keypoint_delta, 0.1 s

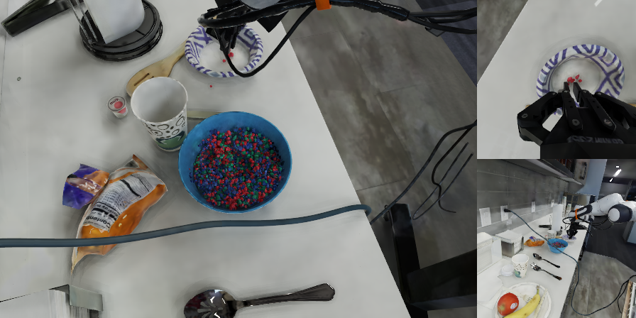R -16 510 521, -12 99 7, -55 -1 -84, 15. Camera 539, 1 89 46, 100 -1 0

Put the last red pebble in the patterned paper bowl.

R500497500497500496502500504
